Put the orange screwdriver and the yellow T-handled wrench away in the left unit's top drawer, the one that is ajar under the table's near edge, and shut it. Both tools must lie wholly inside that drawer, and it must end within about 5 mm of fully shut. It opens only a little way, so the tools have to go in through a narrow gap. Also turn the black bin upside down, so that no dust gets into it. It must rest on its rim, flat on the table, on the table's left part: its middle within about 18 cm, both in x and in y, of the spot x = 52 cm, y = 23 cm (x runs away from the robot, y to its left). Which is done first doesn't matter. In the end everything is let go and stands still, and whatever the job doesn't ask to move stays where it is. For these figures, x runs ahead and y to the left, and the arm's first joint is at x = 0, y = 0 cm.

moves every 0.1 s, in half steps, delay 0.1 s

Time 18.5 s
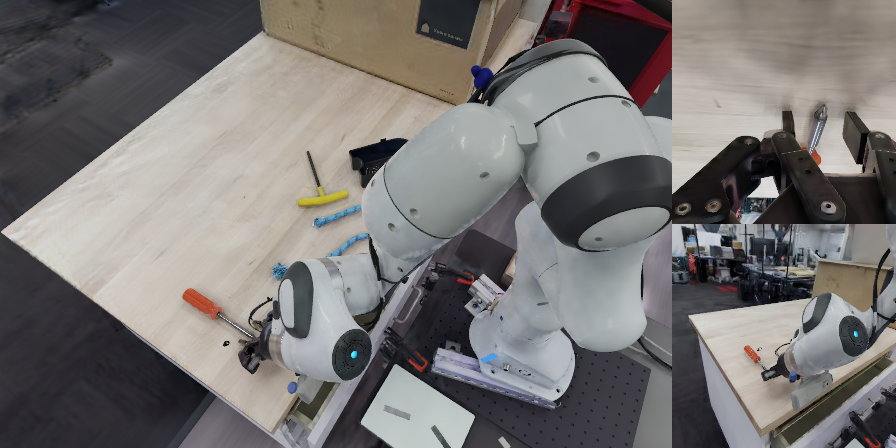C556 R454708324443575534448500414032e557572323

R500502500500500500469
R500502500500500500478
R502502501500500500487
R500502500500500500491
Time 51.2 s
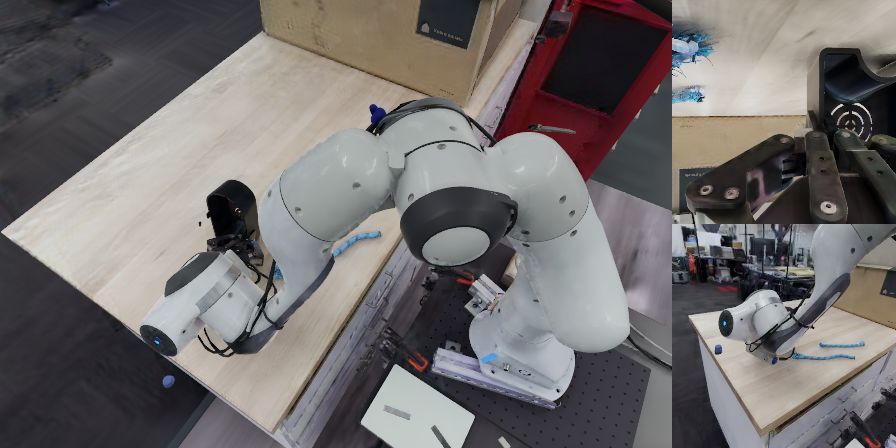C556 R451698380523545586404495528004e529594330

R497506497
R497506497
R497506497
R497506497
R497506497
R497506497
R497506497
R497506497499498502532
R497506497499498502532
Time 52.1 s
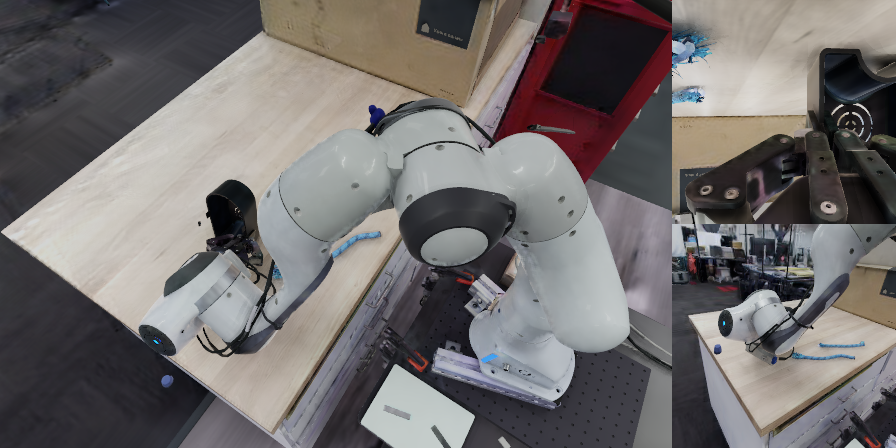C556 R450698380523545586404495528006e529594330

R499504497499500502529
R502494501502500501520
R492480474500500500511
R487470447
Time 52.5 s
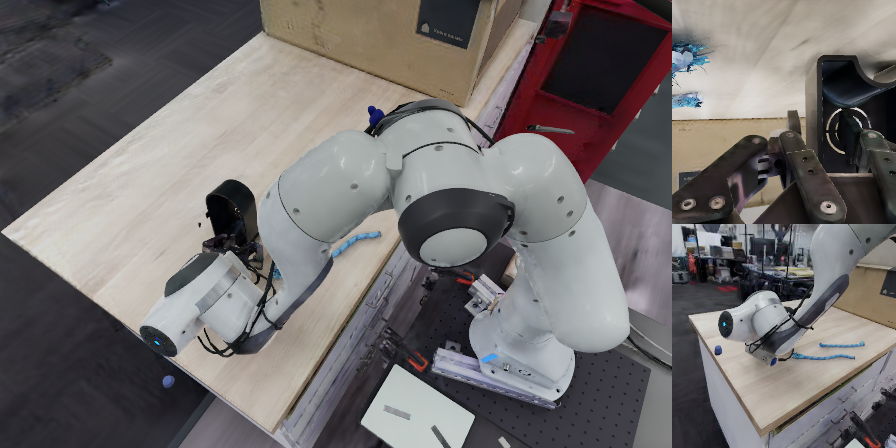C556 R450699379522546586404495527036e529593330

R484442437490500505500
R488426451478500509500
R496418492455498520540
R502424513440496525540
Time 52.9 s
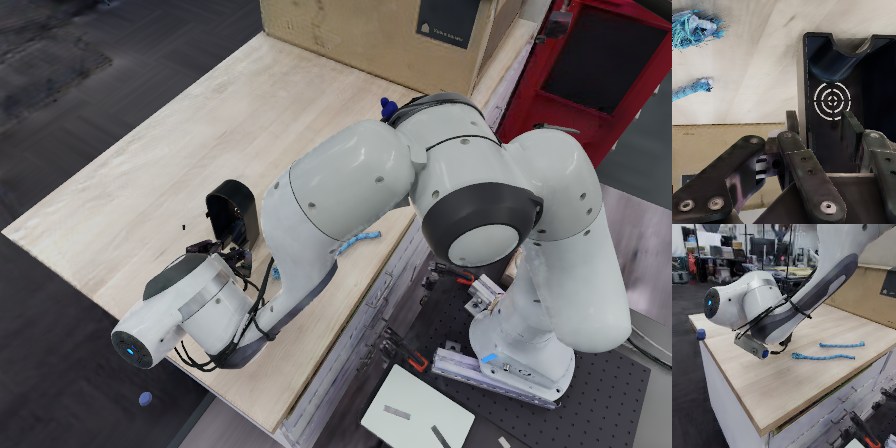C556 R446687368519556580404493528037e535588328

R507432534434496529540
R506434536435496527540
R505446540435496526532
R505452544435496526523
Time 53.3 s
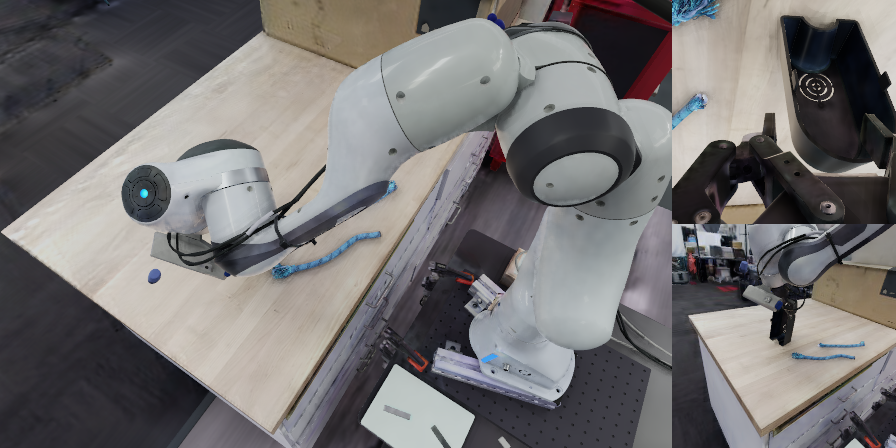C556 R447670376501591542406486531075e557572337

R506466549434498523514
R505474551434498523505
R503492552432498522500
R500502553432496522500
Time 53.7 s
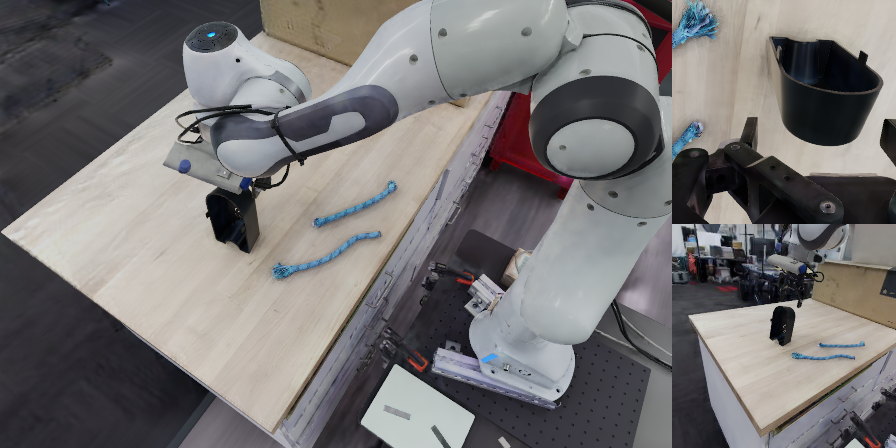C556 R448665386486599502408486537089e564570342

R498520548433496520500
R496526545433496520500
R496540535433496520500
R495546532432496518500
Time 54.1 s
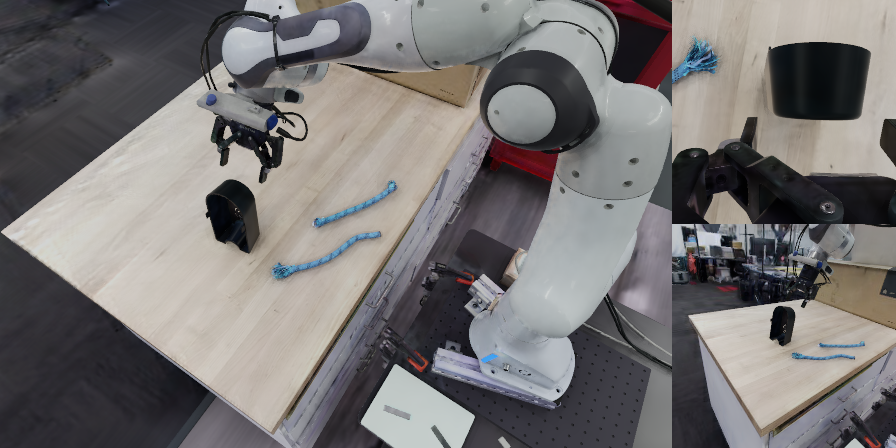C556 R449670396473586456409492541089e560577357

R492550523441496515500
R491546514448496513500
R489538500467498509500
R491534497479498505500
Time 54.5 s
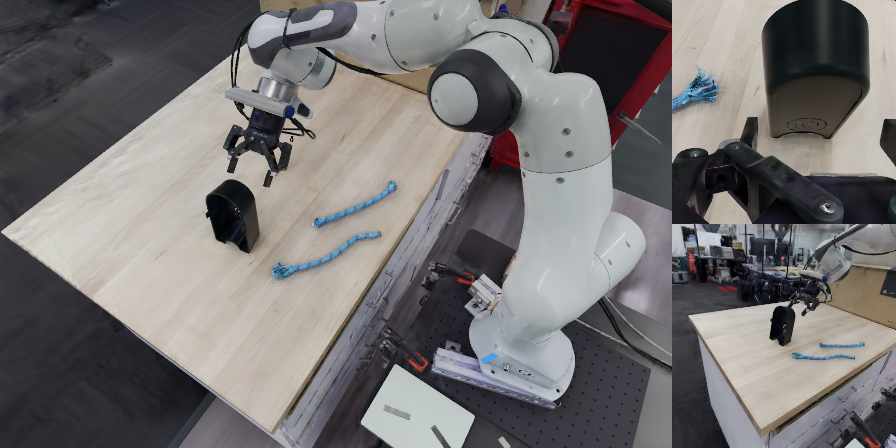C556 R448682400466558426409500541089e553592376

R494514494493500502500
R497500497
R501494503
hold
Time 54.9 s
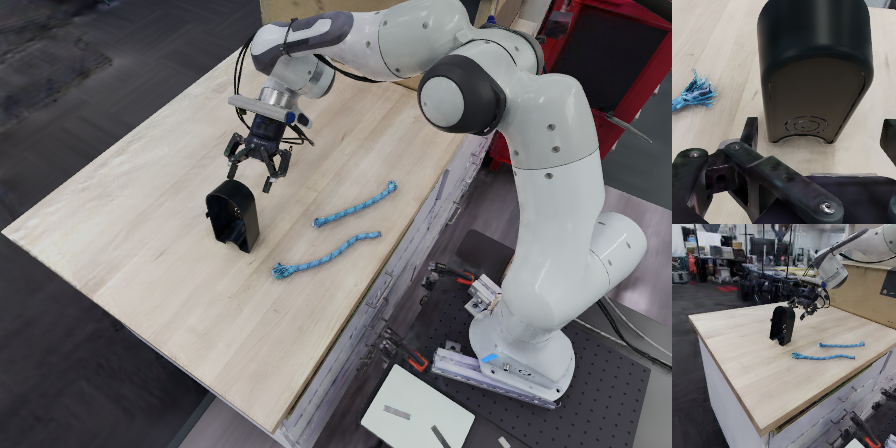C556 R447685399466553422409501541089e552597380

hold
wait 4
R493514485
R486526467
R484532462
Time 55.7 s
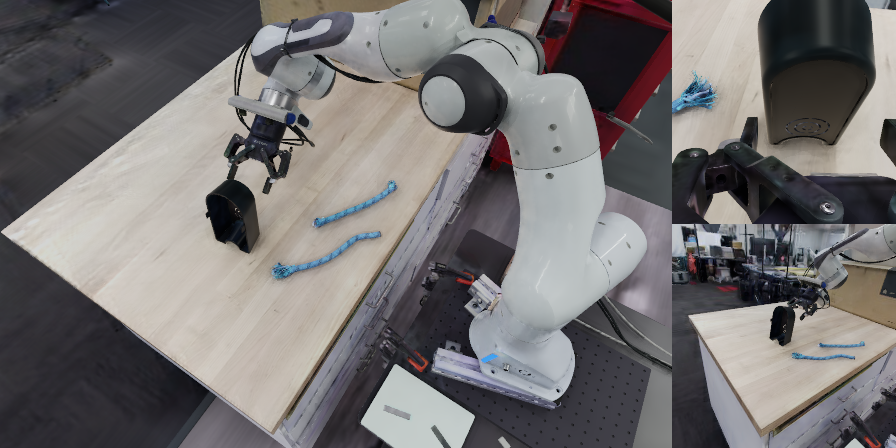C556 R447686397466553422409501541089e552596380

R484524469
R490514480
R492514482
R492514482
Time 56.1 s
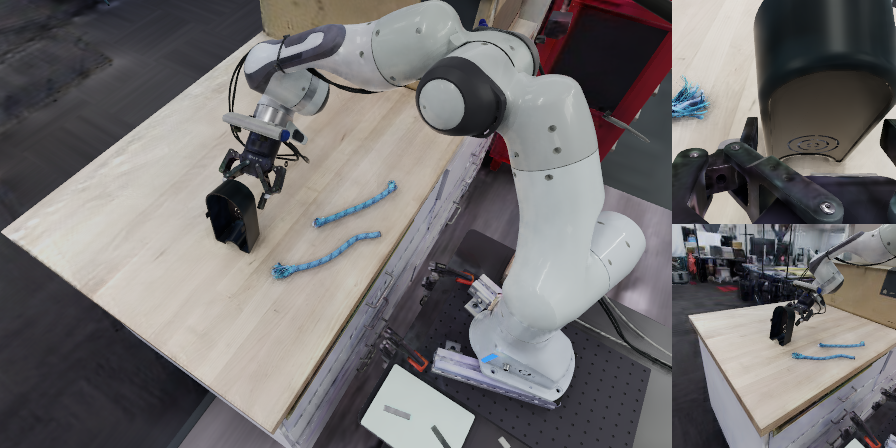C556 R444690391466553422409501541089e550596378

R490512481
R493508489
R498504499
R501500504499500502460
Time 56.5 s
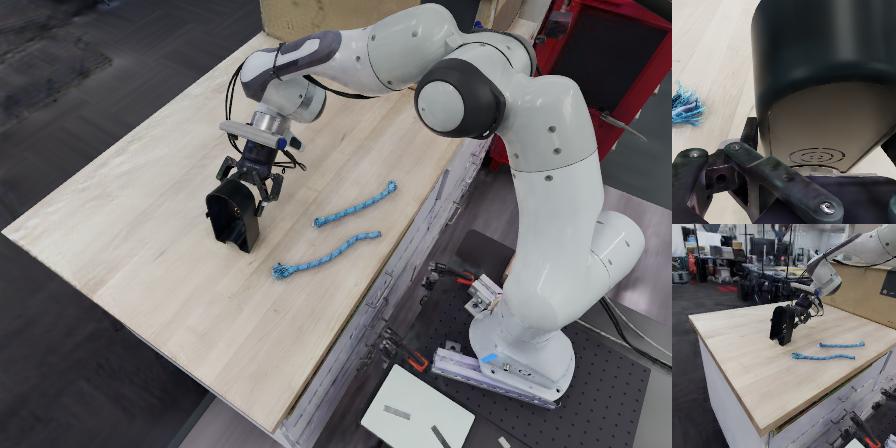C556 R443692388466553422409501541089e549596378

R499500502499498502460
R498500499499498502460
R498502499500500500460
R500502500500500500460
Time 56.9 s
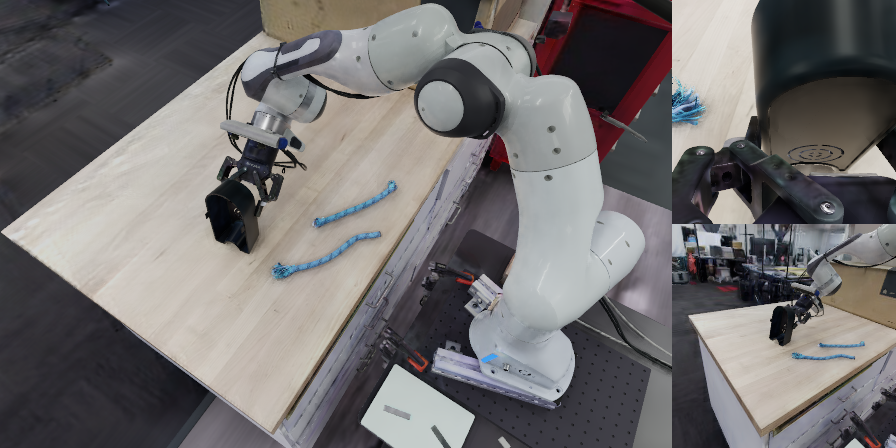C556 R443692388465552422409500541084e549596378

R500502500500500500460
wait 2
R501486503508500496490
R501470503518500492490
R501462503541500481490
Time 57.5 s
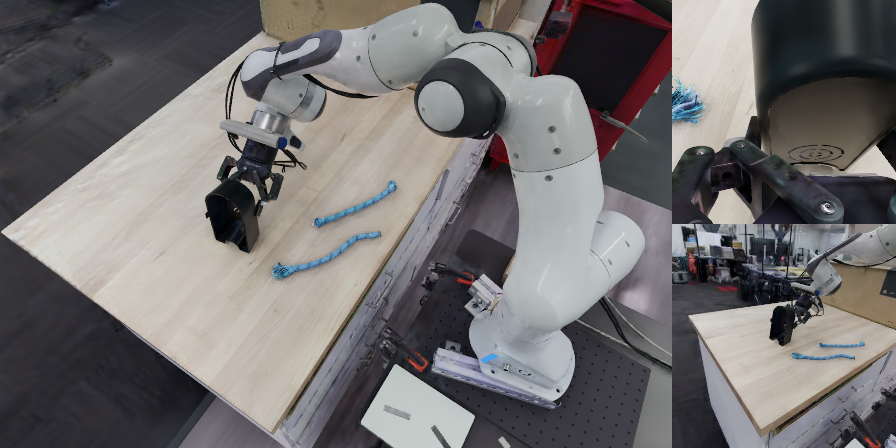C556 R443691389466556424409500541084e550595376

R503468499556500474490
R504484501566502471490
R507492505566502471490
R510502512566502471490
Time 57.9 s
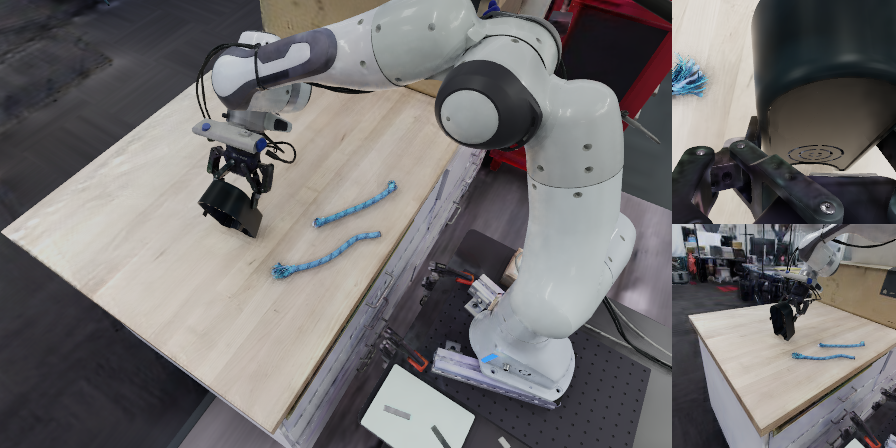C556 R443686390479586453408500540084e551584361

R509504512566502471490
R506514513568502469490
R507520515568502469490
R505526515568502471490
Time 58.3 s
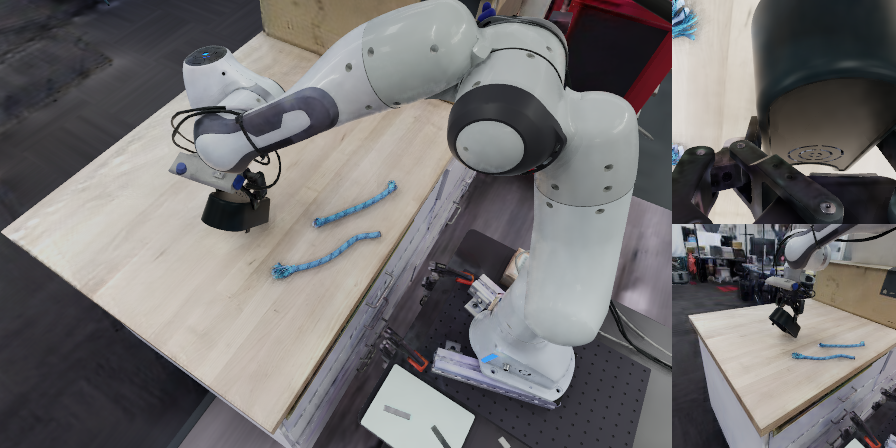C556 R445688392503600505408500540084e547581348

R505530515568502471490
R505528515563502472490
R500524511558502476490
R500524513542502483490
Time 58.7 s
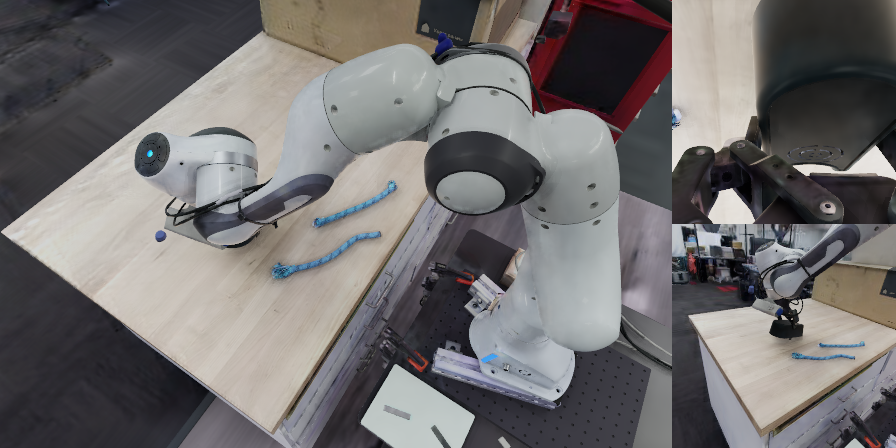C556 R446694394519588543408500540084e539585340

R500526511527500489490
R499522508512500496490
R500516506
R499506502
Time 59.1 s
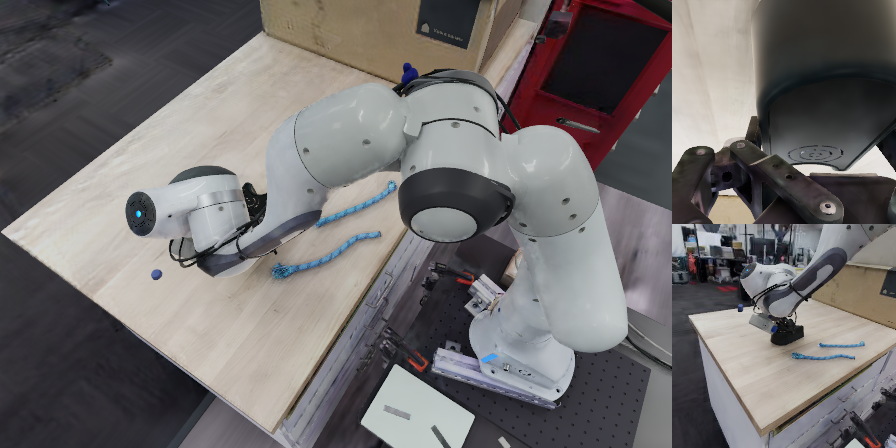C556 R446700395525578557408500540084e532590337

hold
hold
hold
R500502500500502500514
R502502501500500500505
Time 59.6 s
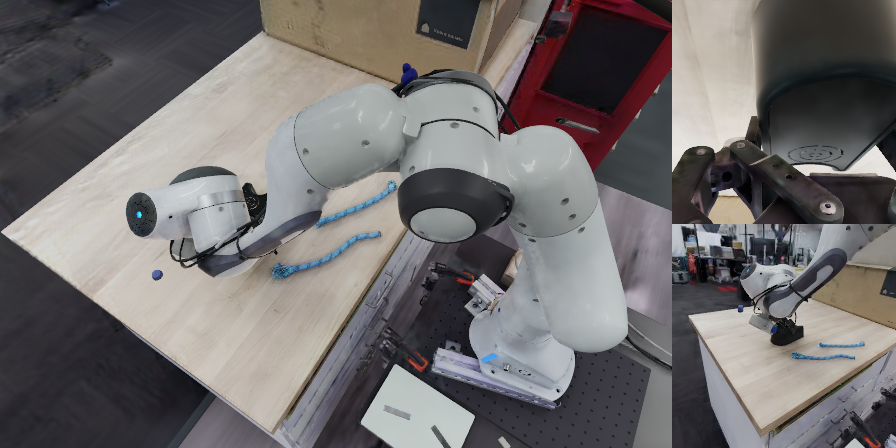C556 R446700395525578558408500540084e532591337

R500502500500500500505
hold
R494476487
R490460475
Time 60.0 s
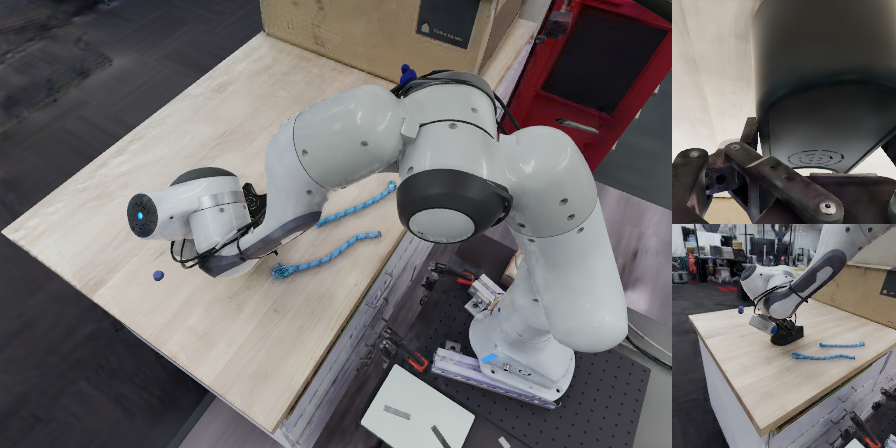C556 R445700395525578558408500540089e532591336

R488440464
R490434464
R488418468
R489408466
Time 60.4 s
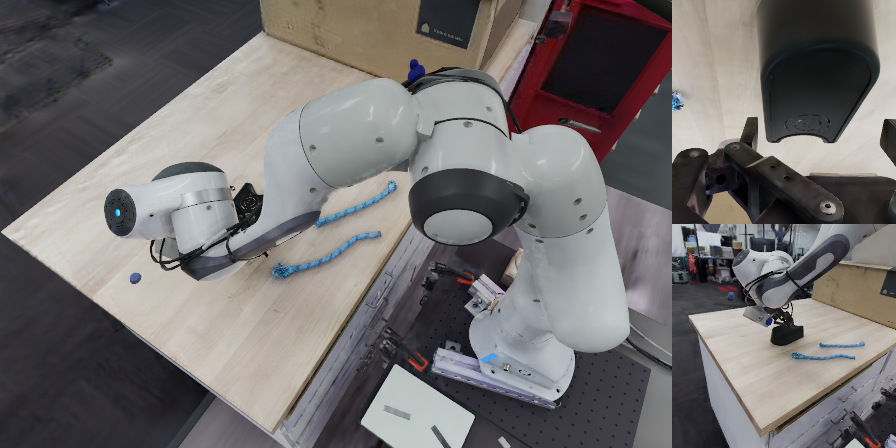C556 R442688389525578558408499540089e534588334

R491424471
R495450479
R498484493
R501494498
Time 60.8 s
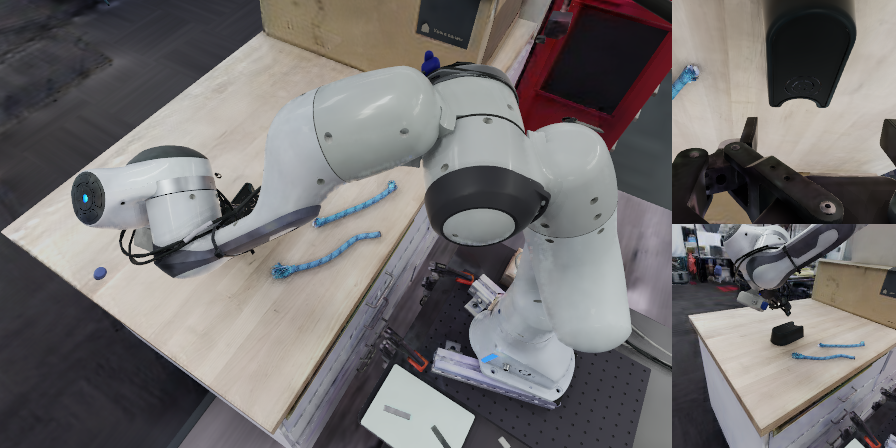C556 R440675384525578558408499540089e537585332

hold
hold
hold
hold
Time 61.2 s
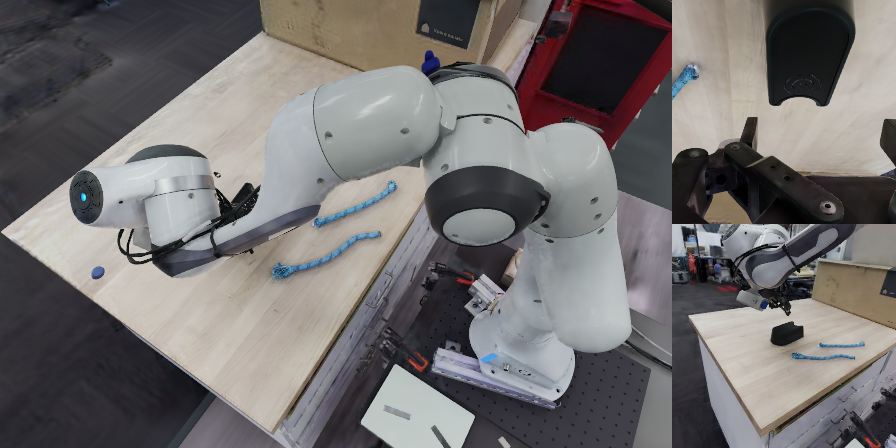C556 R440675384525578558408499540089e537585332

hold
hold
hold
hold
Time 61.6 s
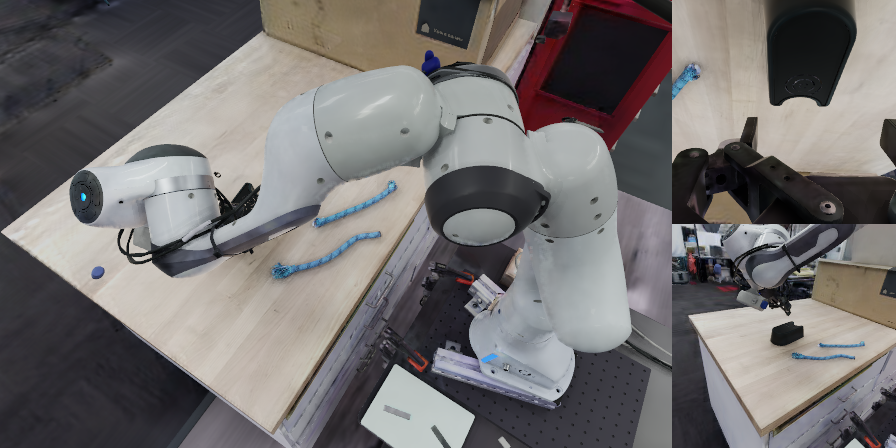C556 R441675384525578558408500540089e537585332

hold
hold
hold
hold
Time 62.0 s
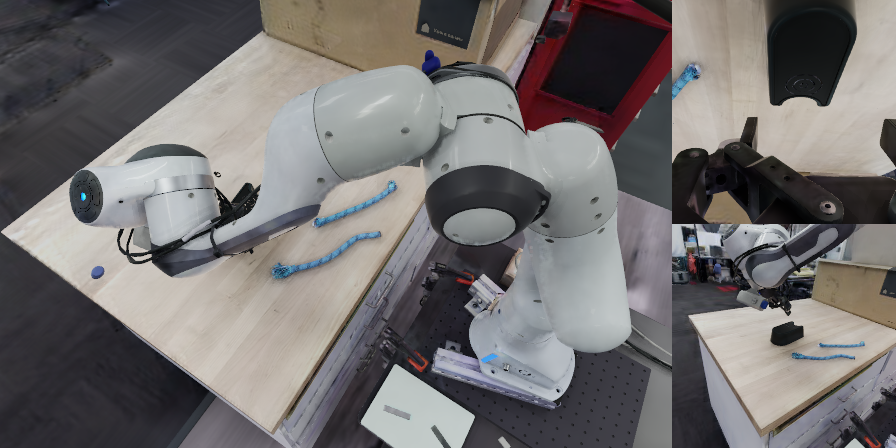C556 R441675384525578558408500540089e537585332

done
